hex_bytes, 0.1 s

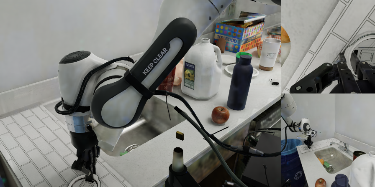R -139 530 519, 1 100 0, -26 0 -97, 16. Camera 550, 0 47 88, 100 0 0

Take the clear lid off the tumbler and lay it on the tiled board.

800800800800800800A6A
